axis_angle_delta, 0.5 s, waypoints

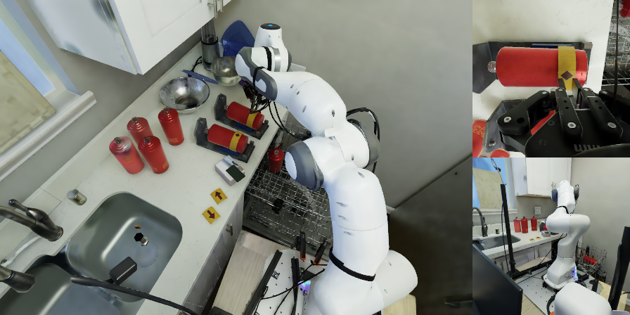R 525 -538 147, 7 6 -100, -100 8 -6, 17. Camera 249 197 878, 25 -50 -83, -89 -45 0

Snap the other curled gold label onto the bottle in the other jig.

position: -0.1 0.1 -2.5; rotation: -0.51 -0.57 0.64 0.6; gripper: 0.0
